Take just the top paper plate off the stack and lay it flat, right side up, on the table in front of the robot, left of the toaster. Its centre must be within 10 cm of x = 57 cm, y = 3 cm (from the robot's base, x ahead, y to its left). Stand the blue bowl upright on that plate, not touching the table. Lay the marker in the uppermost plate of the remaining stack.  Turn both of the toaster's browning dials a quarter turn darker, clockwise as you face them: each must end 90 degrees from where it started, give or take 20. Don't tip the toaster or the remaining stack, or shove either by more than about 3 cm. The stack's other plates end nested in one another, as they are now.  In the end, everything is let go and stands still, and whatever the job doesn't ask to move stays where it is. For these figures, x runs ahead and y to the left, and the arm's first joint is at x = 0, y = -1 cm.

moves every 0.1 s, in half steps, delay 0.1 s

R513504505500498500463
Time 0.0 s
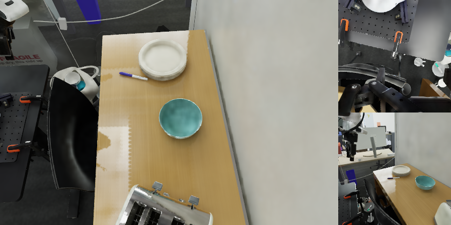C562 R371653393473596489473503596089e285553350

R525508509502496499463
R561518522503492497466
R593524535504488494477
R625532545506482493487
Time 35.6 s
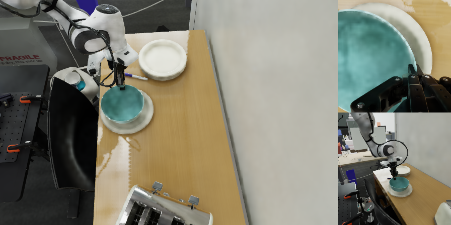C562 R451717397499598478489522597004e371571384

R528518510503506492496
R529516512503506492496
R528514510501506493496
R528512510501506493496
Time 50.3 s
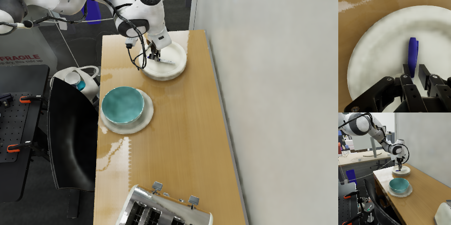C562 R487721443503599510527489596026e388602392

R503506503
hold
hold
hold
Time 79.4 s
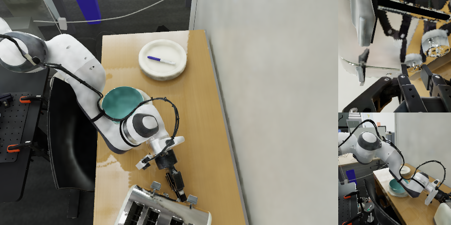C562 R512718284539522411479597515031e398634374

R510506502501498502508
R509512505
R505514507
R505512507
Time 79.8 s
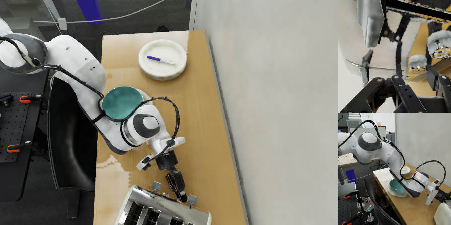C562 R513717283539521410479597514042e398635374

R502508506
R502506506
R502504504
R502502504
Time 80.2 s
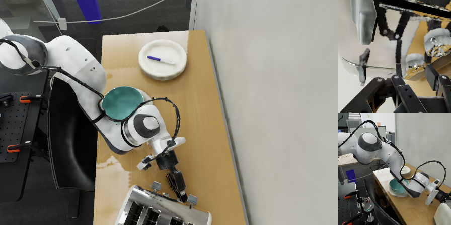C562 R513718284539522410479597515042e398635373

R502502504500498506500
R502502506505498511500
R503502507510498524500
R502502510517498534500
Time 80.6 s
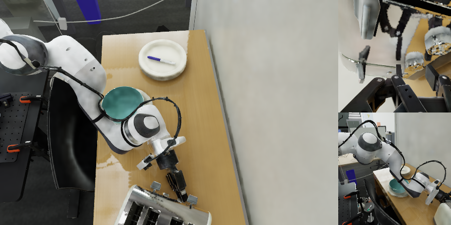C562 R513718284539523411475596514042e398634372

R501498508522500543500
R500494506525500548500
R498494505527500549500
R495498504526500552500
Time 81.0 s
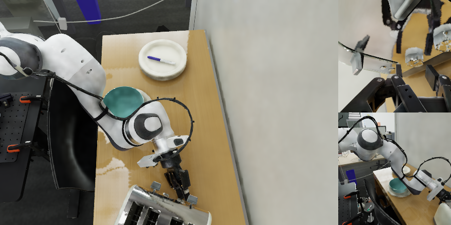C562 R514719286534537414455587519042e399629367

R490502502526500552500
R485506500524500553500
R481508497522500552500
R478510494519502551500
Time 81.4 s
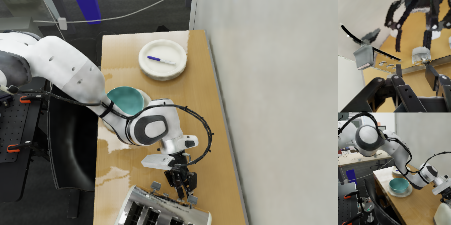C562 R515718286525555420434570527042e400623358

R478512494515502541500
R477514492512504534500
R477518492507504523500
R477520492502506514500
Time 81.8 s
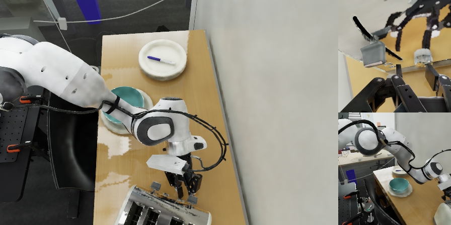C562 R515717286515565425422554531042e400623352

R479522491500506511500
R477524492499506507500
R477524492499506507500
R477524492499506507500
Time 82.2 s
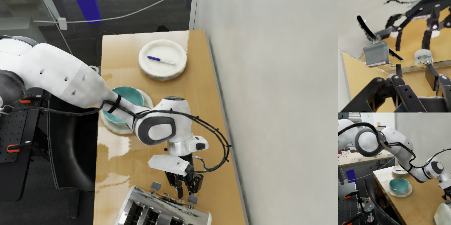C562 R515716286513566426420552532042e400623351

R479522491498506505500
R483516490498504505500
R489508489
hold
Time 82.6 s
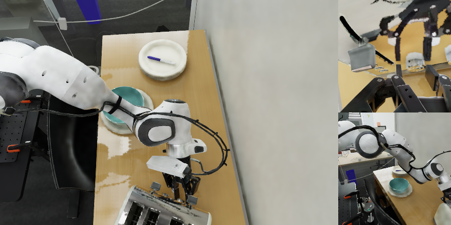C562 R512720284509566425420549534042e400625351

R509494507
R509492507
R508494508
R506496508
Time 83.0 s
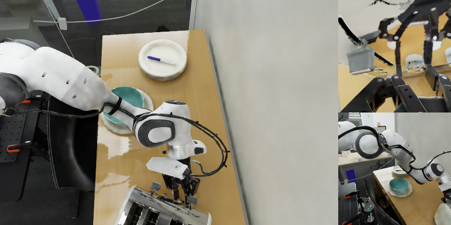C562 R512719283509566425420549534042e400626350

R504500509
R504500509
R503500507
R502500506
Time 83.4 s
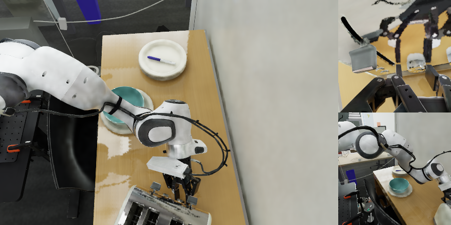C562 R512719284509566425420549533042e400626351

hold
hold
hold
R499502498500500500460
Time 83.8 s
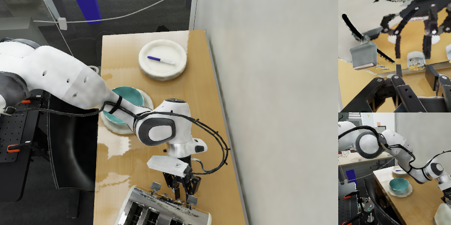C562 R513719285509565425420549533042e400626351

R500502500502500499460
R500502500502500499461
R502498499499500498471
R502496499499498498473
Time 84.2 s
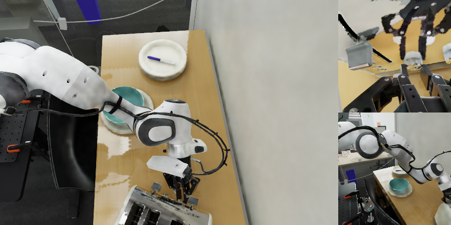C562 R512720285509566425420549534027e400626351

R502496499499498498473
R502496499499498498473
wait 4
R502496499498500494490
R502496499496500491490
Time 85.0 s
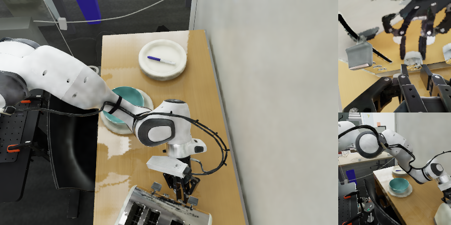C562 R512720285509566425420549533027e400625351

R502496499492502480490
R502496499488502470490
R500496500485504465490
R498496501484504461490
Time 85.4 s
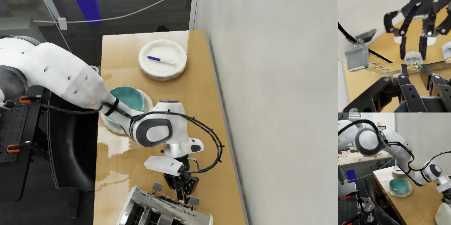C562 R513719284516561423426559531027e400623354

R496496500485504459490
R496496500484504457490
R496496500482506458490
R496496500482508458490
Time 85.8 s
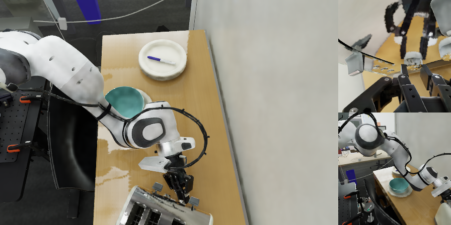C562 R514719284529551419440576527027e400622360

R496496500480510456490
R494496500479510455490
R494496500479510455490
R496496500479510455490
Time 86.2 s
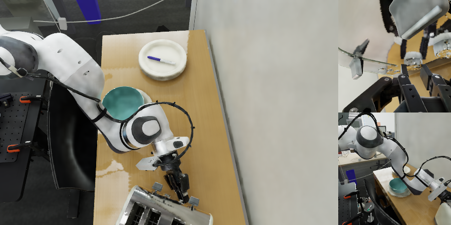C562 R514719284537538415458588522027e399627367

R496496500482508462490
R496498500485508469490
R496498500489508479490e497524508
R496498500490508487490e500514500
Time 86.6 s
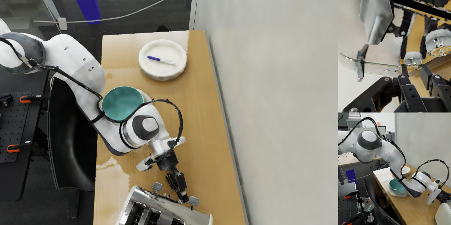C562 R514718284541527413473595517027e398632372

R496498500492508490490
R496500500493508494490
R496500500493508494490
R496500500494508496490
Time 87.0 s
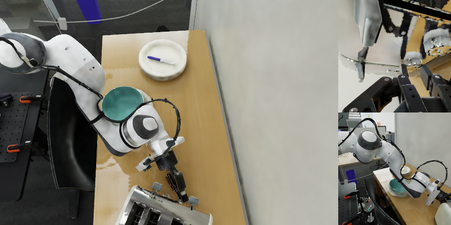C562 R514718284542525413476596516027e398633373

R497500497494508496490
R498500496497506497490
R500500496
R501500493
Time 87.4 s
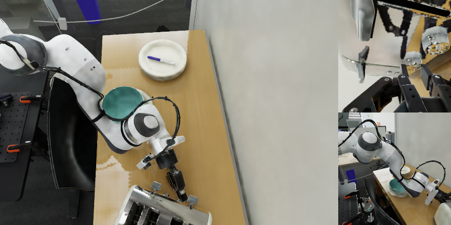C562 R513718285540522411478597514027e398634373

R501500493
R502500495
R502500495
R502500495501500502515
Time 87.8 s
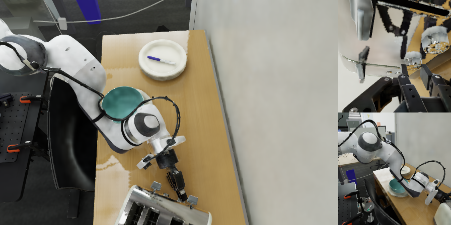C562 R513718285539522411479597514027e398634372

R502500495501500502515
R502500495501500502515
R501502497501498502508
R500504504
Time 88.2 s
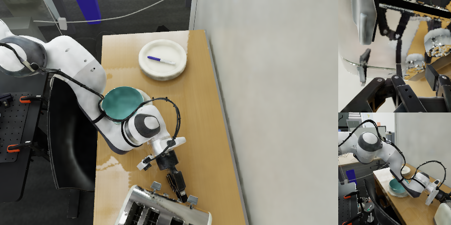C562 R513718283539522410480597514042e398634372

R499506509
R499506509
R499504509
R499502509
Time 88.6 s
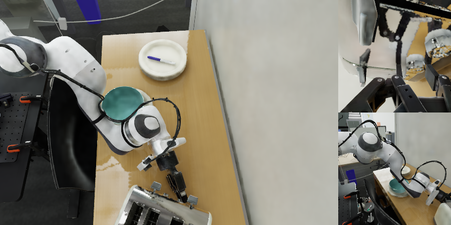C562 R513718283539522410479597514042e398634371

R499502507
hold
R494494507
R490490513
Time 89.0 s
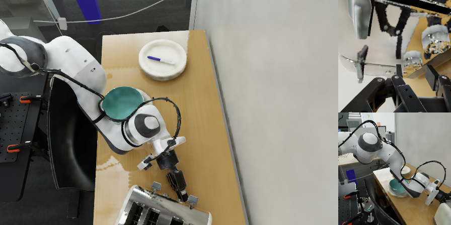C562 R514719285540522411478596515042e398634372

R487474531
R483460548
R487432562
R491406567
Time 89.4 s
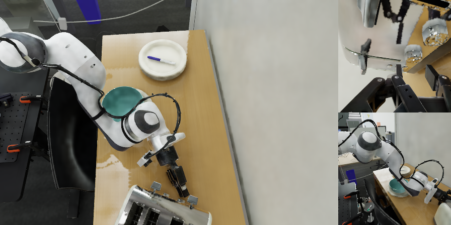C562 R514717289541522411477597513042e398633375

R489406552502506499500
R485414537502508499500
R478444516503510501500e493436514
R474468500501510502500e495454504
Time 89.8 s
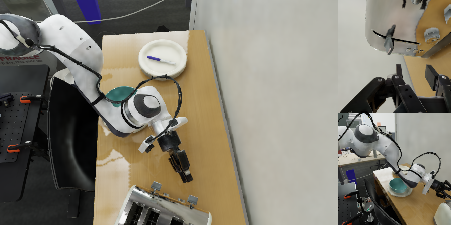C562 R517705298543521412479597513042e396625381

R474486494501508502500
R478494494501506502500
R481494497
R485492500
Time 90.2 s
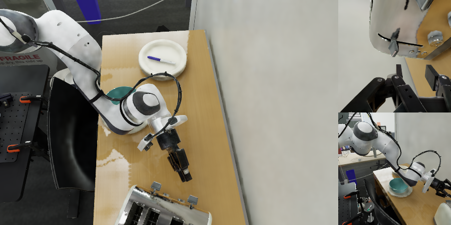C562 R515704298541522412478597513042e396622382

R489490500
R493490499
R496494495
R498498494
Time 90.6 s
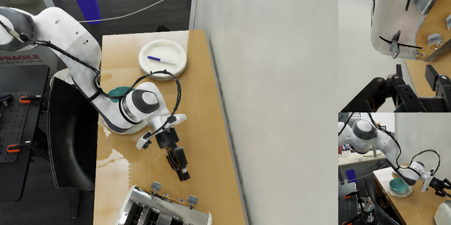C562 R514702299540522411478597514042e396620382

R500502494
R501504497
R502504499
R503502501
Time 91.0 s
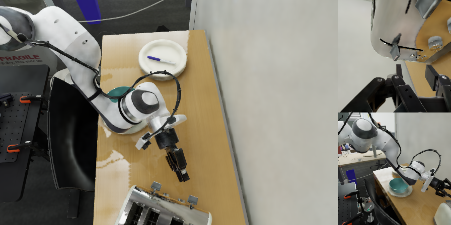C562 R513702298539522411478596515042e396619382

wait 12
R503500501
R505498502
R505498502
R504498500
